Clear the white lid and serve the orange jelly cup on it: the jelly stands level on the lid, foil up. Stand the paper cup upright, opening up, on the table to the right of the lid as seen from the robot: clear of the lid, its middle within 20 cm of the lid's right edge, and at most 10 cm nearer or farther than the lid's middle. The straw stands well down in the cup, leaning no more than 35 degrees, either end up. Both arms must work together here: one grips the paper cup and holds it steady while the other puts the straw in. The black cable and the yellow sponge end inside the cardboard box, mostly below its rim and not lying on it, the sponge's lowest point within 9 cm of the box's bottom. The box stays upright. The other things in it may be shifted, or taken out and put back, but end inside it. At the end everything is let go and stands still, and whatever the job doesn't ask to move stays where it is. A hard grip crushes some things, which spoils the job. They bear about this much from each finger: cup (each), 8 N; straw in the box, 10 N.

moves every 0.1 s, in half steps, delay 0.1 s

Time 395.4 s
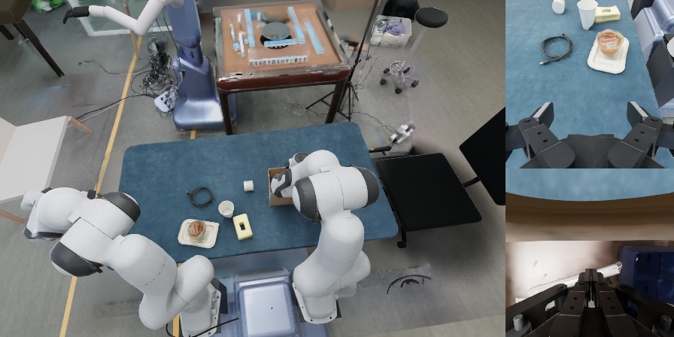C559 R545801395499600505600500506001e551650322 L355760346571570510514500401085e401653295

R502504496
R502504496
R502504496
R502502496
R502502496
R502502496
R502502496
R500502500
R499502506
R494498517502500498499
R491492529506500499499
R491492529506500499499
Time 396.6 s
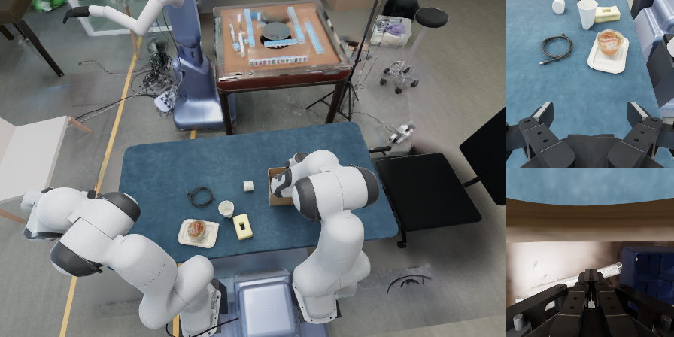C559 R545801396499600506600500506001e551650322 L355760346571570510514500401085e401653295

R487482523512500499499
R486468515520500500499
R484458500520500500499
R482448484516500500499
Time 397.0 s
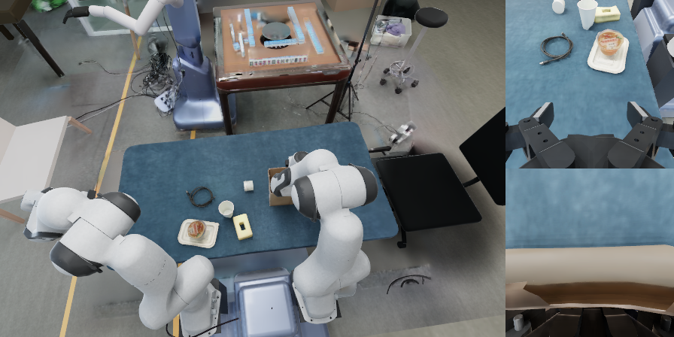C559 R544800400499599513600500506001e550651322 L355760346571570510514500401085e401653295

R482452478510502501499
R486452478506502501499
R490458483
R494464485
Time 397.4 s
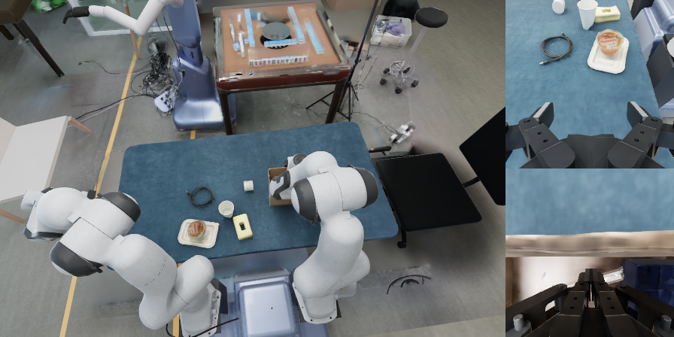C559 R543798399499599515600500506001e550650321 L355760346571570510514500401085e401653295

R496468485
R496470485
R493472487
R493476491
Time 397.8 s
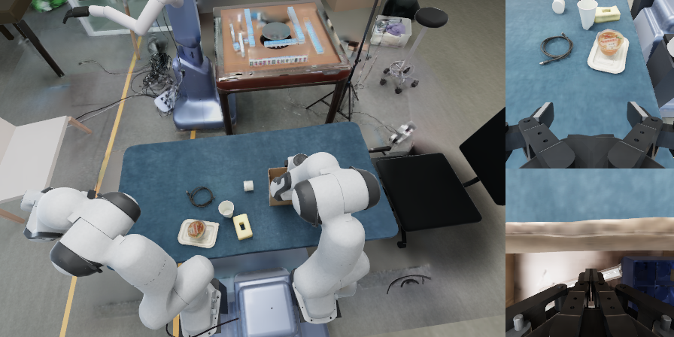C559 R543796398500599516600499505001e551648318 L355760346571570510514500401085e401653295

R495482495
R498492498
hold
R502504502
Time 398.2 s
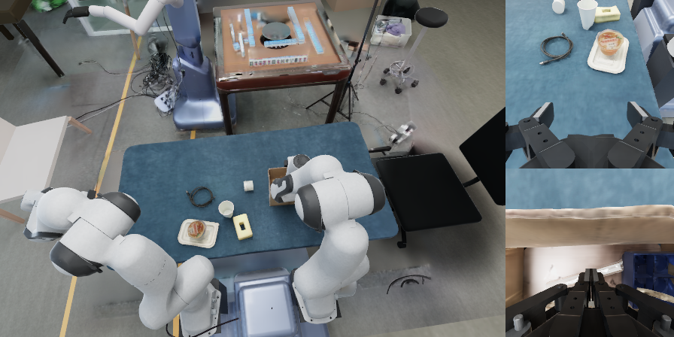C559 R542793397499599517600500505001e552647315 L355760346571570510514500401085e401653295

R502506504
R502506504
R501506506
R501506506
R501506506
R501506506
R501506506
R504510504496500500499
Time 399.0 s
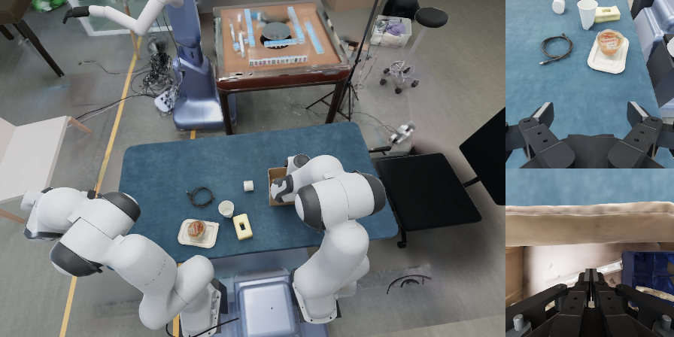C559 R542794397499599516600500505001e552647315 L355760346571570510514500401085e401653295

R506514501492500499499
R509518495488500501499
R511520493486500500499
R511524493484498500499
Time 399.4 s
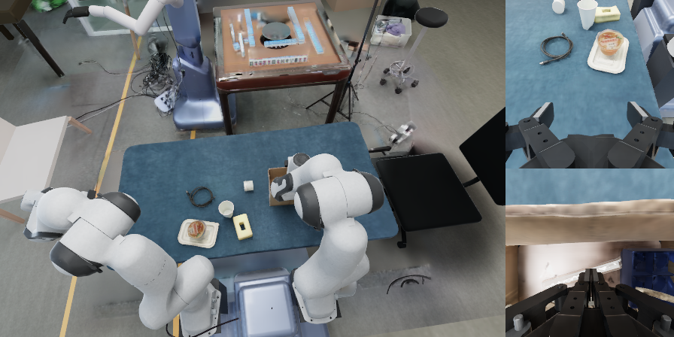C559 R544796396500599511600499504001e552648317 L355760346571570510514500401085e401653295

R509526493486498500499
R502528496490496501499
R496528500494496503499
R494524499
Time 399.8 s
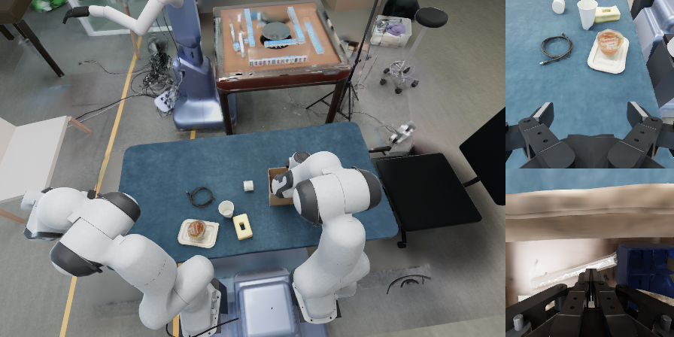C559 R546799395502600505600498505001e551649320 L355760346571570510514500401085e401653295

R492520501
R492510503
R492504503
R492504503
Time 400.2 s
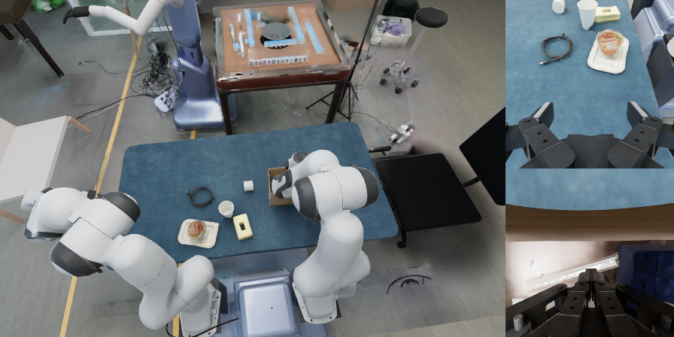C559 R546801395502600504600498505001e551650322 L355760346571570510514500401085e401653295

R492504501
R491504507504500504499
R489504511507500505499
R488502515510500503499
R488502517514500504499
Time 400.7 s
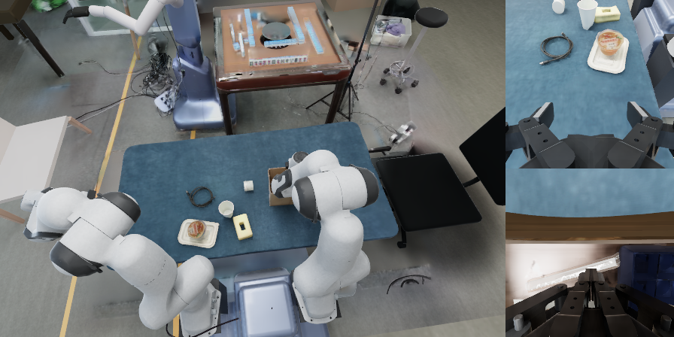C559 R545801395501600505600499505001e551651322 L355760346571570510514500401085e401653295

R490502517514500504499
R490504517514500504499
R490504515514500504499
R492504513514500504499
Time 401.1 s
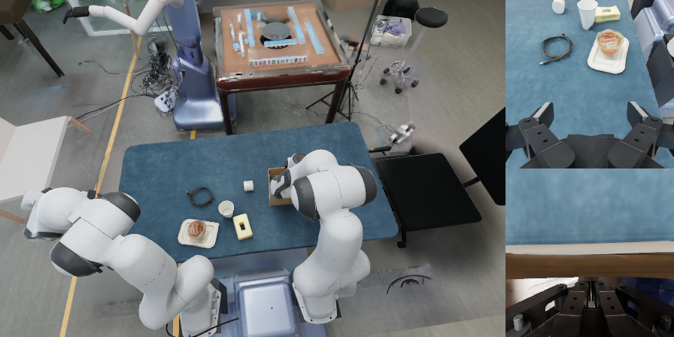C559 R544801399500599511600499506001e550651323 L355760346571570510514500401085e401653295

R493496511514500504499
R495488507514500504499
R494476503514500502499
R494466499514500502499
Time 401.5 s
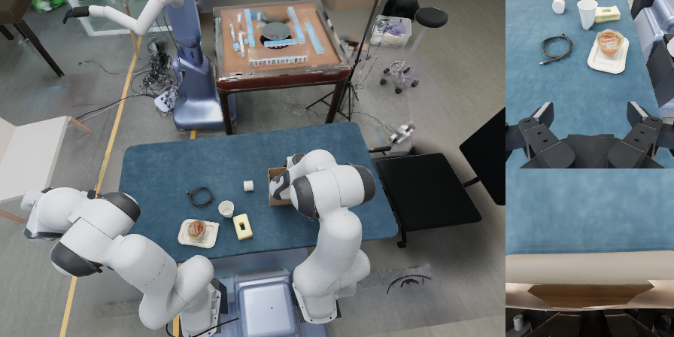C559 R543801401500599516600499506001e550651324 L355760346571570510514500401085e401653295

R491454491512500501499
R488446482510502503499
R488450479508502503499
R490460479508502503499
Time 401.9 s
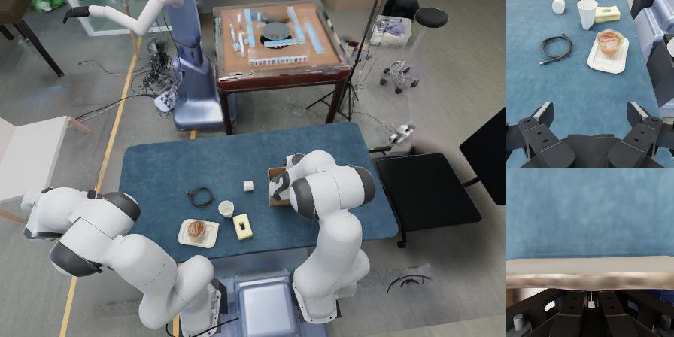C559 R541797402500598520600499506001e549650322 L355760346571570510514500401085e401653295

R496472479
R498480480
R500484484
R500484486
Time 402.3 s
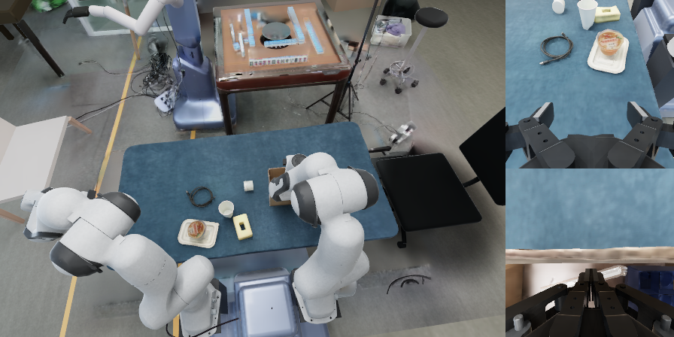C559 R541795401499598520600500506001e550649319 L355760346571570510514500401085e401653295

R499484488
R499486492
R499490494
R500496498
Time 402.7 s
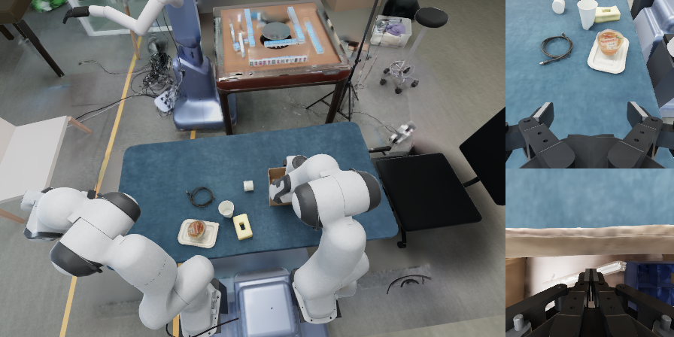C559 R541793399499598522600500505001e550648317 L355760346571570510514500401085e401653295

hold
R502504504
R502506504
R502506504
R502506504
R502506504
R502506504
R502506504
R502506504
R500506504498502500540
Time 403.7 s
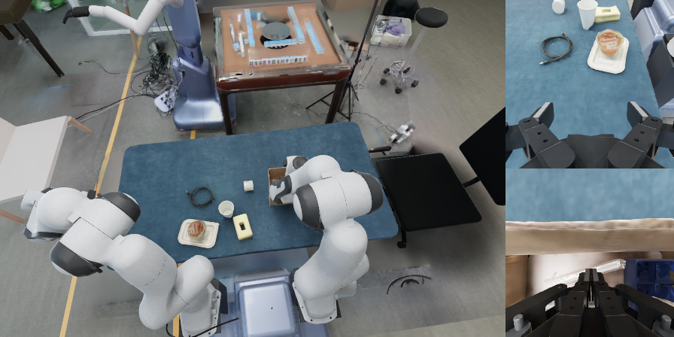C559 R541793399499597522600500505001e551647316 L355760346571570510514500401085e401653295

R500504504498506500540
R497504506498508502540
R495502505498510502540
R494502503498510502532
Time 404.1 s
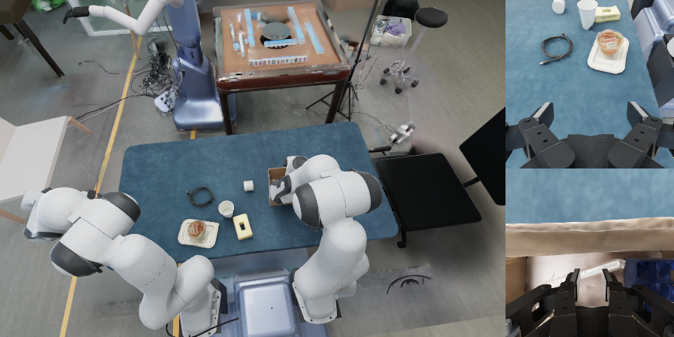C559 R541794399499598522600500502038e550648317 L355760346571570510514500401085e401653295

R492502501498512502520
R492502499498512502509
R490502499498510502500
R492502499498510504500
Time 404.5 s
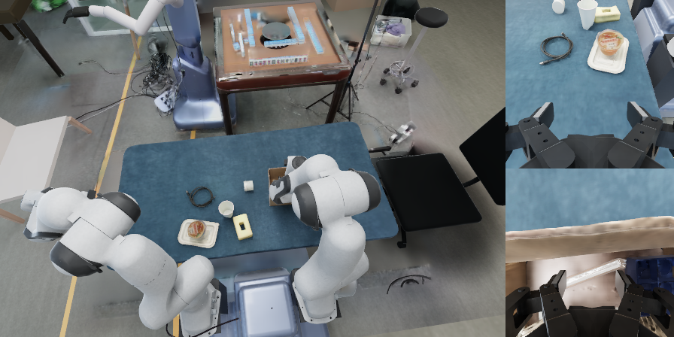C559 R541794400499598522600501497058e550648317 L355760346571570510514500401085e401653295

R492502499498510504500
R492502501498512504500
R490502501498514504500
R490502501498514504500
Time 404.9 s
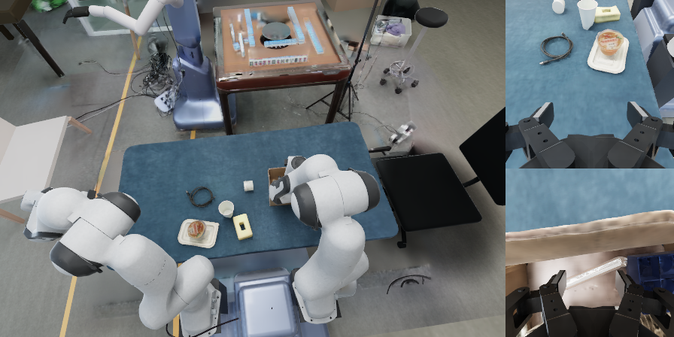C559 R541795400499598522600502492058e549648317 L355760346571570510514500401085e401653295

R488502499498514504500
R490502499498514504500
R490502499498514504500
R490504499498512504500
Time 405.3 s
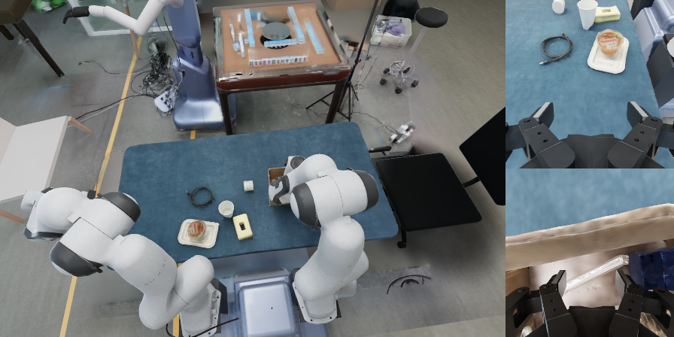C559 R540795399500598521599503487058e549648318 L355760346571570510514500401085e401653295

R490504499496512504500
R490508499496512504500
R490510499496514504500
R490512499496514504500
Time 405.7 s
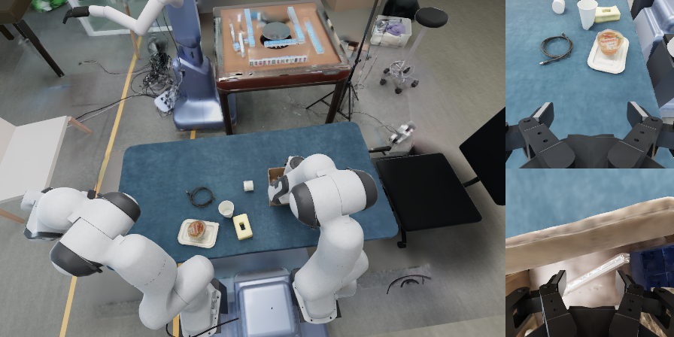C559 R540796399500598521598504483058e548649318 L355760346571570510514500401085e401653295

R490512499496514504500
R490512499496512504500
R488514499496512504500
R488512499496512504500
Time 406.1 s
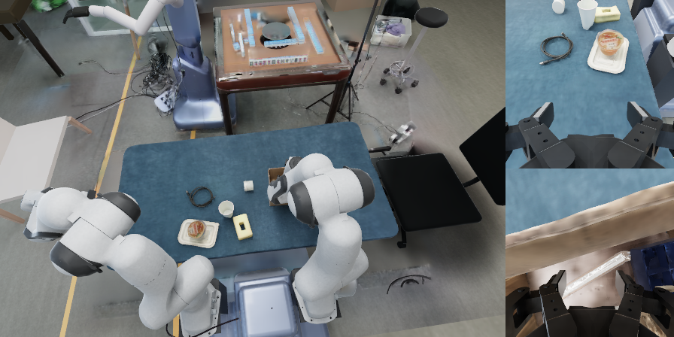C559 R540798399500598520597504478058e547650320 L355760346571570510514500401085e401653295

R486512498496512504500
R486508498498508504500
R486504498498506504500
R486502498498506504500
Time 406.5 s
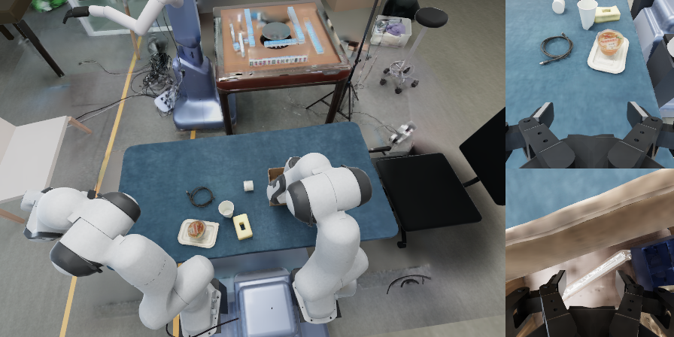C559 R540799399501598519597504475058e547651321 L355760346571570510514500401085e401653295

R486500498500504504500
R486500498
R486500498
R490498501
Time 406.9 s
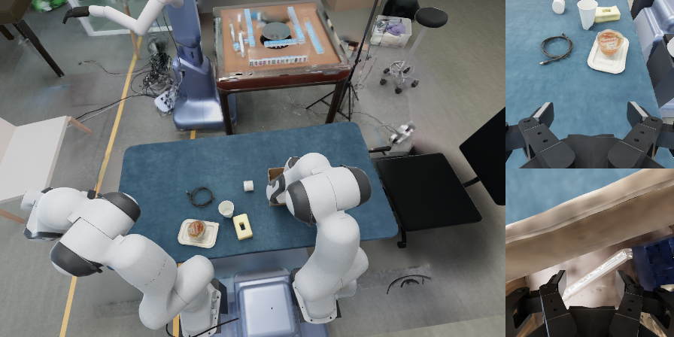C559 R538799399500598519596505473058e546651321 L355760346571570510514500401085e401653295

R496498502
hold
hold
hold
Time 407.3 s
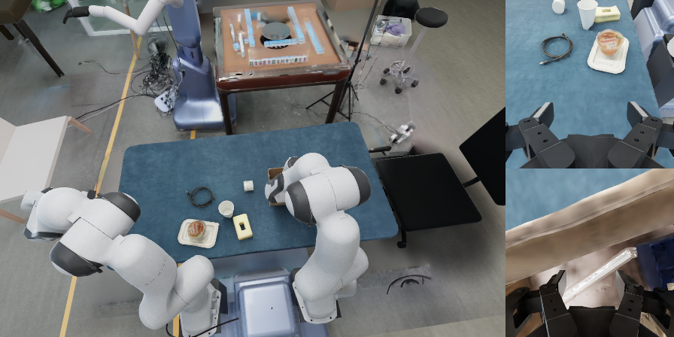C559 R538799399499598519596506473058e546651321 L355760346571570510514500401085e401653295

hold
hold
R500506498
R500510496496500500500
R500516496
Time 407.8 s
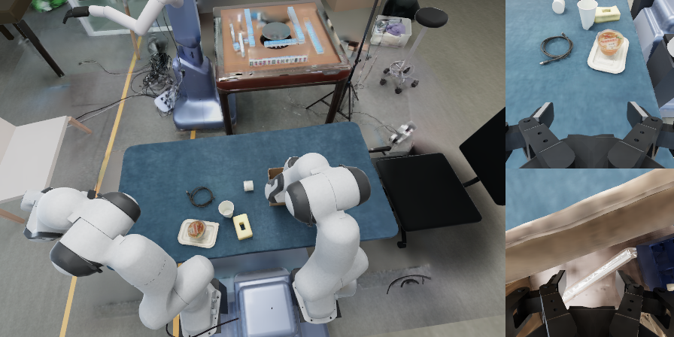C559 R538799399500598519596506474058e546651321 L355760346571570510514500401085e401653295

R500518496
R500518498
R502518500
R502514502498502500500
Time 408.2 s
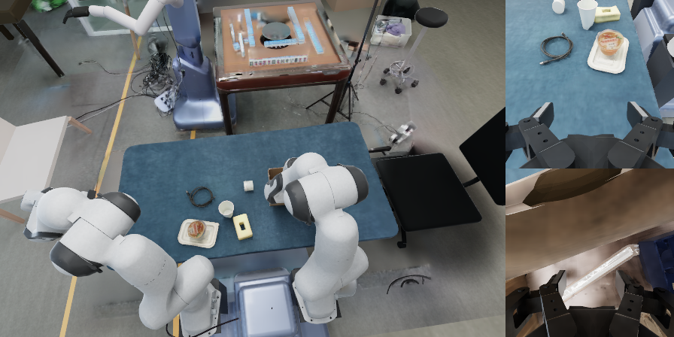C559 R537802398500599517596505474058e545652323 L355760346571570510514500401085e401653295

R504512504
R503510506
R501510506
R502508504
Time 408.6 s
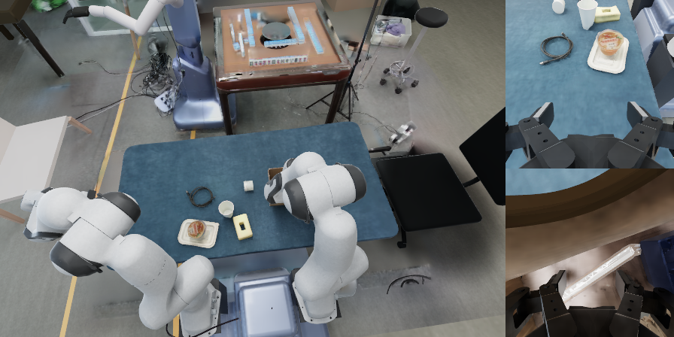C559 R538803398500599516596504473058e545653324 L355760346571570510514500401085e401653295

R502504504
R502502504
R504500504
R502500504
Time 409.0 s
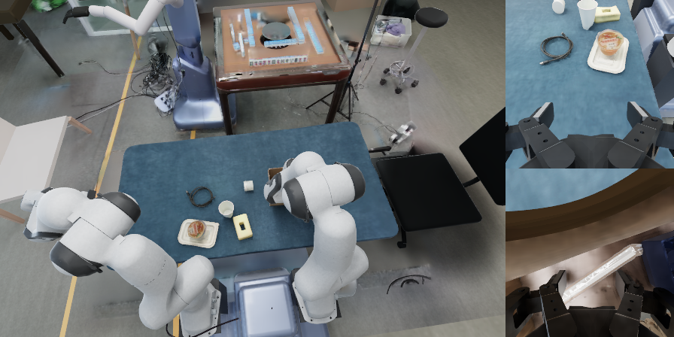C559 R538804398500599516596504473058e544653325 L355760346571570510514500401085e401653295

R504500504
hold
hold
hold
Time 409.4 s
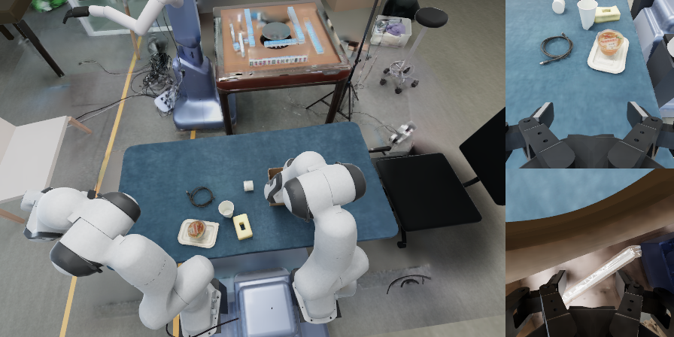C559 R538804399500599517596505473058e545653325 L355760346571570510514500401085e401653295

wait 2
R498498498
hold
R498496498500498502492
R498496498500498502492
R500496498500498502493
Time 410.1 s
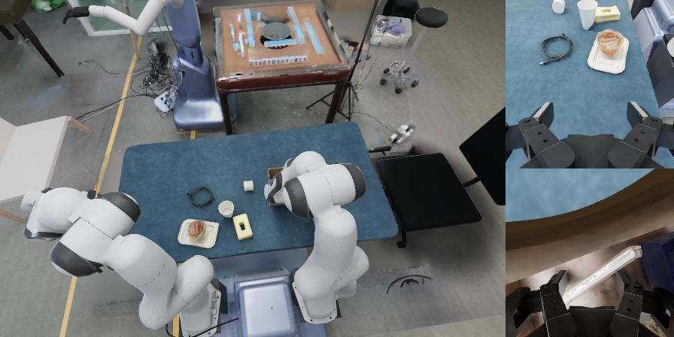C559 R538804399500599517596505473050e545653325 L355760346571570510514500401085e401653295

R496498498
R496498496
R496498496
R496498496
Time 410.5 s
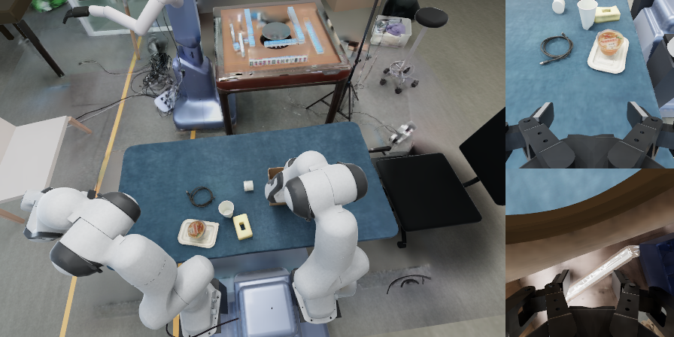C559 R538804399499599517596505473050e546653325 L355760346571570510514500401085e401653295

R496498496
R496498496
R496498496
R494498497500498500500
R492498497500494500500
R488498497500492500500
R486498496500490498500
R484498496500490498500
R482498496502488498500
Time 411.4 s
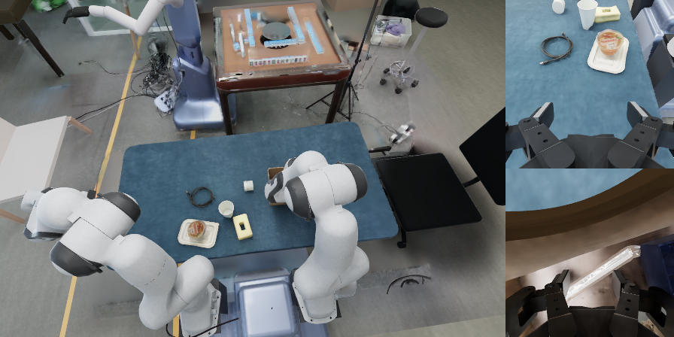C559 R538804399499599517597505476050e546653325 L355760346571570510514500401085e401653295

R480498496502486498500
R478498495502486498500
R483500494502486498500
R489500495502488498500
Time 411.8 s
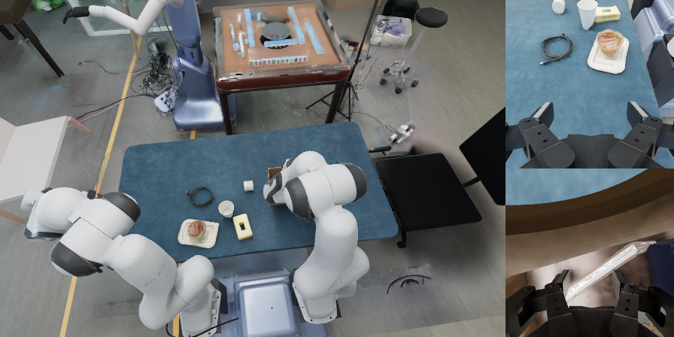C559 R535804399498598518598505481050e545653325 L355760346571570510514500401085e401653295

R493500493502488498500
R495500493502488498500
R497500494500488498500
R499500492500488498500
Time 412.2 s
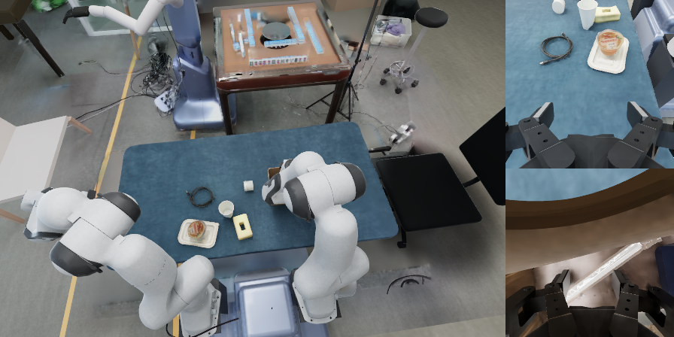C559 R533804399497598519599505485050e545653325 L355760346571570510514500401085e401653295

R497500492500488498500
R495500491502486498500
R495498493502488498500
R497498494502490498500
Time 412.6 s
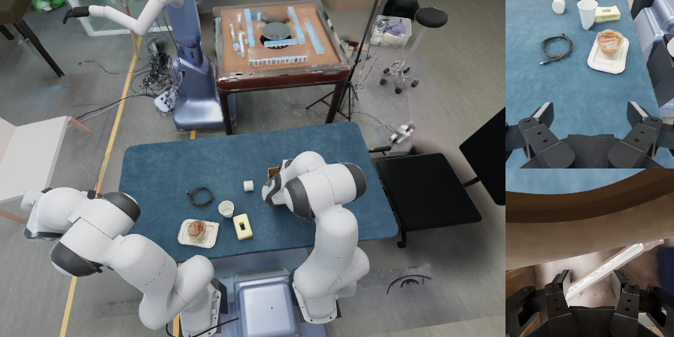C559 R533804399497598519599505489050e545653325 L355760346571570510514500401085e401653295

R497498494500494498500
R497498494500494498500
R497498494
R497498494
R497498494
R497498494
R497498494
R497498494
R497498494
R497498494
R497498494
R496498496500498498500
R496498496500500500500
R496498496500504500500
R496498496500508500500
R496498498500512500500
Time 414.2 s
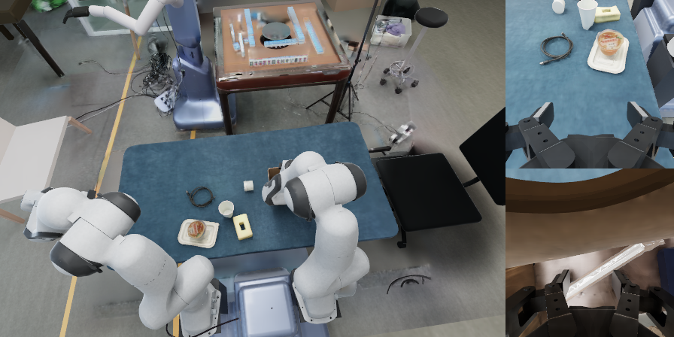C559 R533804399497598519599505488050e546653325 L355760346571570510514500401085e401653295

R498498498500512500500
R502498498502512500500
R506498499502512500500
R512498501502510498500
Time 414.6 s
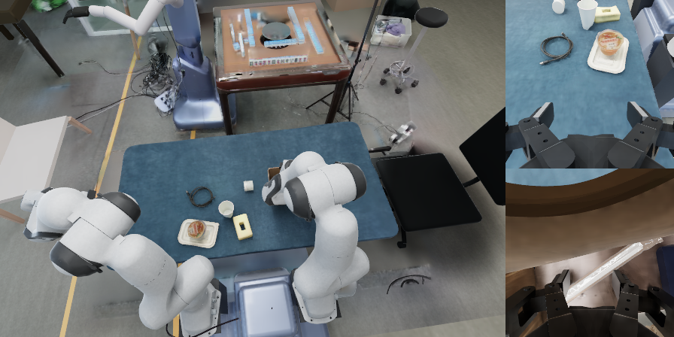C559 R533804399497598520599506484050e545653325 L355760346571570510514500401085e401653295

R518498502502510498500
R516500502502508498500
R516500502502506498500
R516500502502506498500
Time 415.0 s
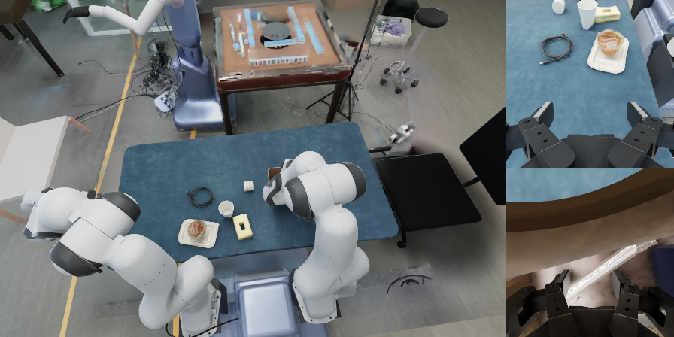C559 R535803400498598521598506482050e545653326 L355760346571570510514500401085e401653295

R514500502502506498500
R516498502502506498500
R516498502502506498500
R512498501502506498500
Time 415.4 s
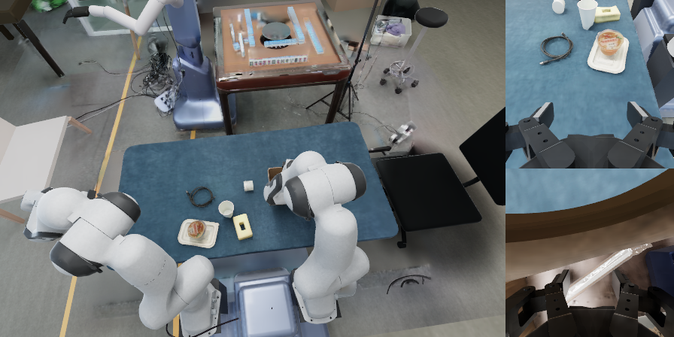C559 R537803401499598522598506481050e546654326 L355760346571570510514500401085e401653295

R508500499
R506500499
R502500496
R502500496
